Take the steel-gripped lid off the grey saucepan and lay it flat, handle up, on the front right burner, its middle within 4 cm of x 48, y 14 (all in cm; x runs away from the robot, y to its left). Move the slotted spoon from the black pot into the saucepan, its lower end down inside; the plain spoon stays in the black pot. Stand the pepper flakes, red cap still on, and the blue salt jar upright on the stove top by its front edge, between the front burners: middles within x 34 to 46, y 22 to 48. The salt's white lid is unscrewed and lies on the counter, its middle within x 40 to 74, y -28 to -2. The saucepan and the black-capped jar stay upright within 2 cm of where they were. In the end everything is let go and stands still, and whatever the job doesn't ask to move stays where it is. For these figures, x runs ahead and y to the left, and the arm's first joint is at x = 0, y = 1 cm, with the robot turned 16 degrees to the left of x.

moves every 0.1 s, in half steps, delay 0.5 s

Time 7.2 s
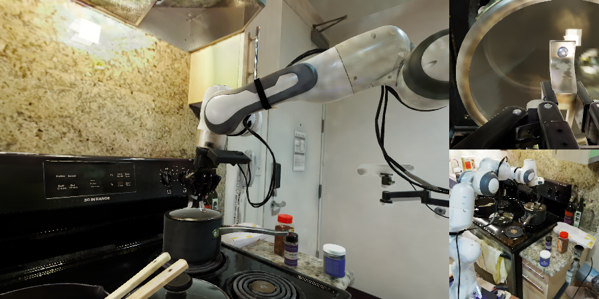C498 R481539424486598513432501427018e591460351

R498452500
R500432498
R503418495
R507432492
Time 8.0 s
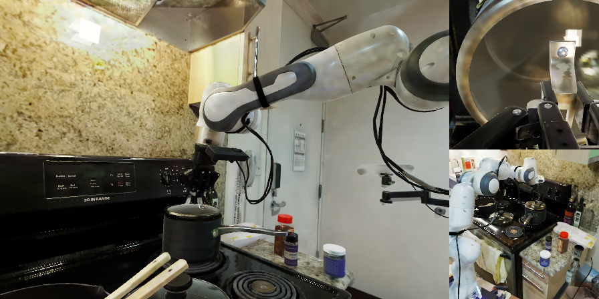C498 R479534425485598515432501427018e590461351

R512482491
R510482492
R509484492
R507490494
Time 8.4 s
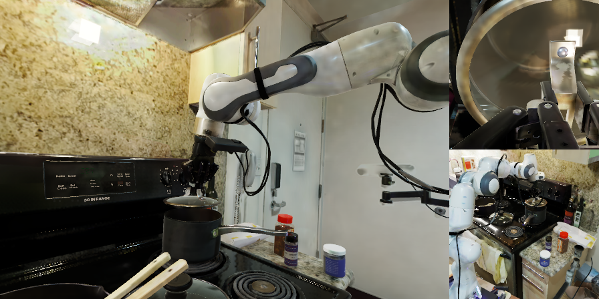C498 R478530425485598515432501427018e590461351

R507494494
R505498495
R505500497
R503502497
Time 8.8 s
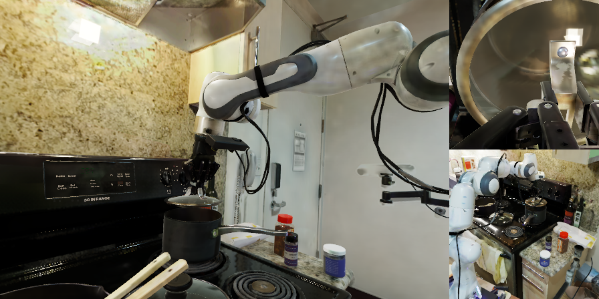C498 R479529425486598514432501427018e590461351

R503504497
R503504497
R503504497
R503502497
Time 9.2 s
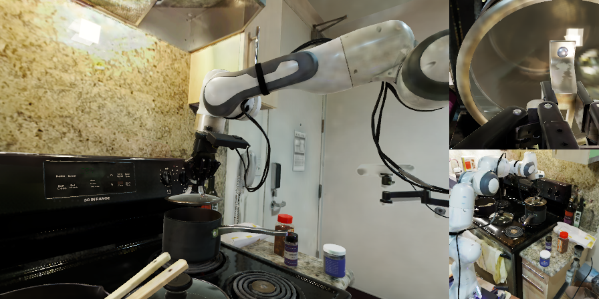C498 R479528424486598514432501427018e591460351

hold
hold
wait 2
R496500501
R496500501
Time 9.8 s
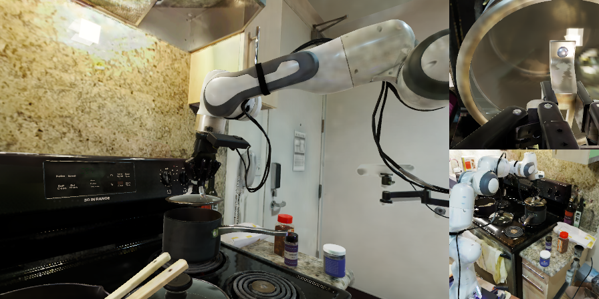C498 R480528424487598514432501427018e591460351

R497500503
R497500503
R497502503
hold
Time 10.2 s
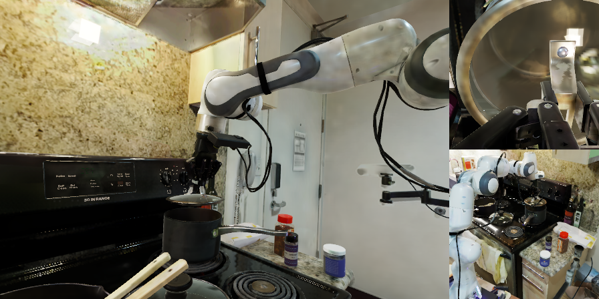C498 R480528424486598513432501427018e591460351

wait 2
R513494485
R530488467
R547482445
R562476429
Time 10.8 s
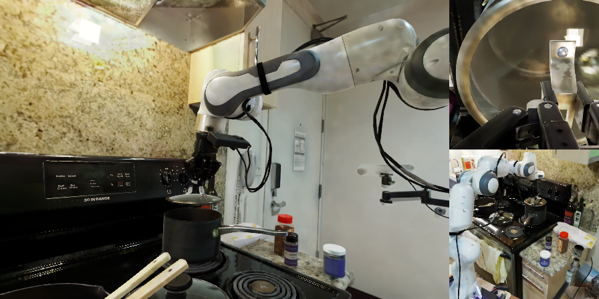C498 R480528424486598514432501427018e592459350

R572476419
R577480414
R577490412
R575500410504506499490
R571510411504506499490
R569518413504506499490
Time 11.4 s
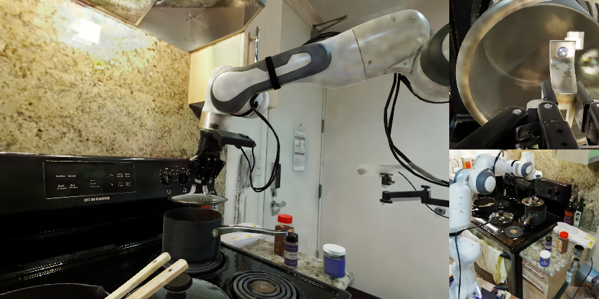C498 R484526418485598512433499426018e597455348

R566524416504504499490
R562528419504504501490
R561532421504504501490
R559536424504506501490
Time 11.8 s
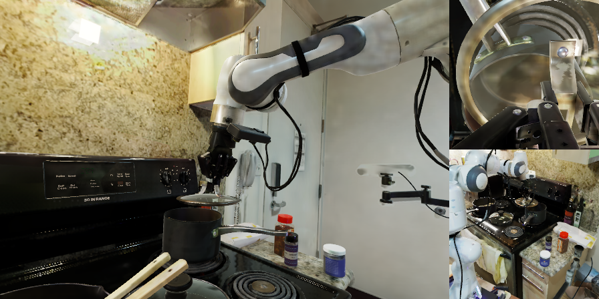C498 R494525404485598512434499425018e609448340

R560540430504506501490
R560544436504506501490
R562552448504506501490
R563556460504506501490
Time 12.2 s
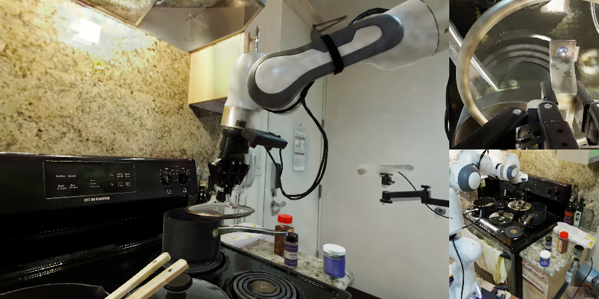C498 R500529393486598512434499425018e618445336

R566560482
R566562500
R564560523
R562558542
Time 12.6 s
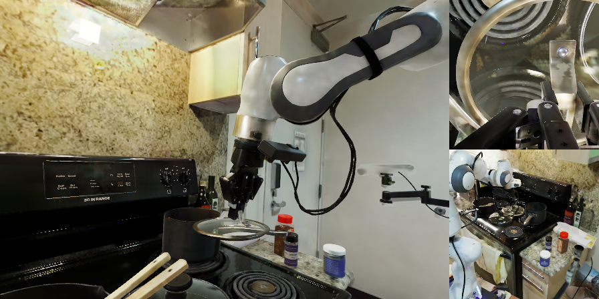C498 R509538380486598512434500425018e626444332

R555554554
R545546556
R533536548
R521532539
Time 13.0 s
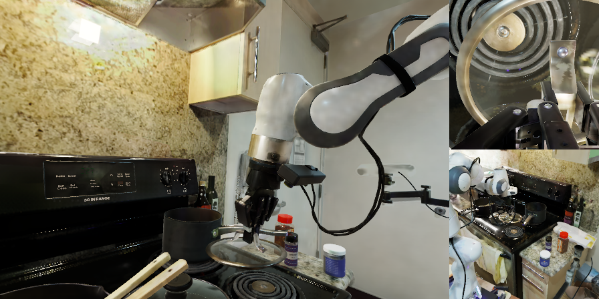C498 R516547377486598512433500425018e631443330

R510528528
R503528524
R499526523
R497518523
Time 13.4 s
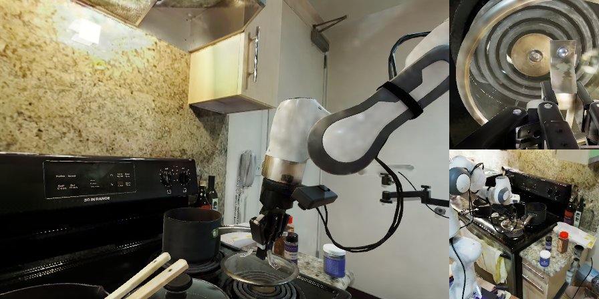C498 R525558383486598513432500427018e632443331

R495514524
R495514524
R494514522
R496518521
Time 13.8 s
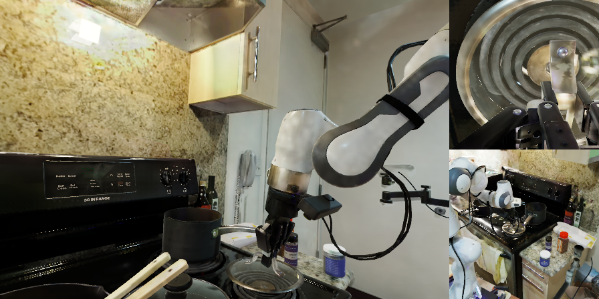C498 R527562385485598513432499427018e631443331

R496514519
R496508519
R494502520
R496498519
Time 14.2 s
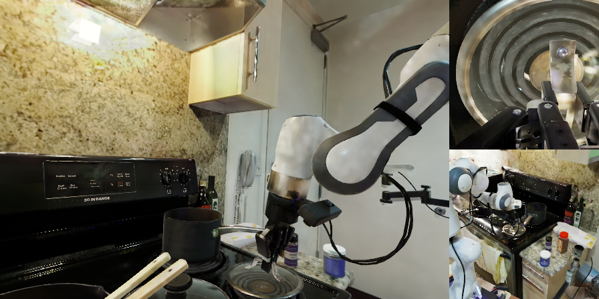C498 R527565385485598513432499427018e629443332

R496498519
R496498519502500498528
R497500515500500498528
R496500509500500498527
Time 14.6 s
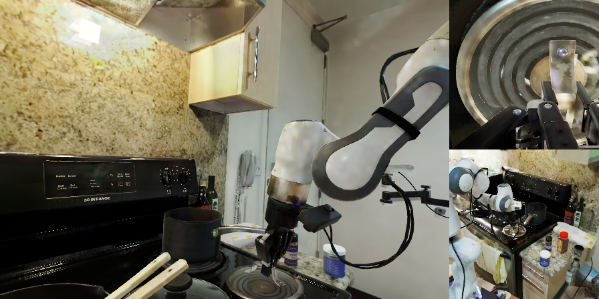C498 R527567385485598513432499427018e628444333

R498504500500500498518
R499508494499500496509
R500508492
R500506492
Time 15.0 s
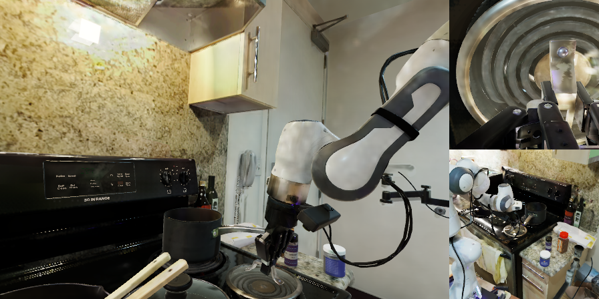C498 R527566387485598514432500427027e628444333

R500502492
R501498496
R502498498
hold
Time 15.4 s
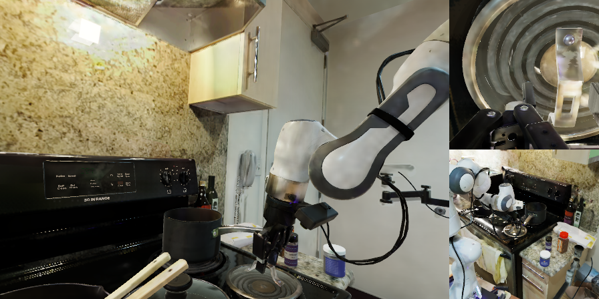C498 R527566388485598515432501427046e627444333

hold
hold
hold
hold
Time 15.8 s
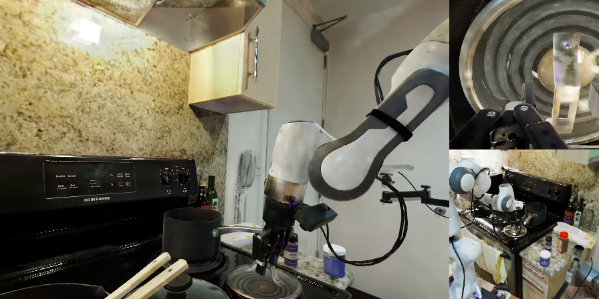C498 R527567388486598514432501426046e627444334

hold
hold
hold
R503474493497500503500
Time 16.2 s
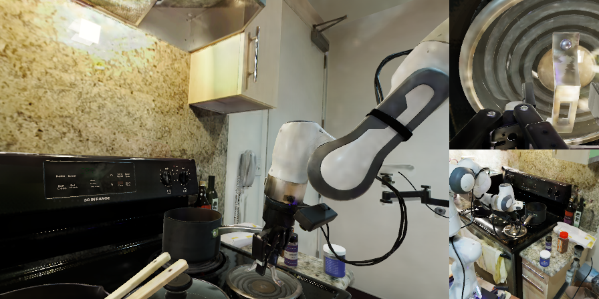C498 R527567388486598514432501427046e627444333

R503450487
R488416466485502507507
R472390445476504511507
R456388428468504515510
R447396424469502517505
R445416428471502517507
R444432432472500514500
R443442437472500514507
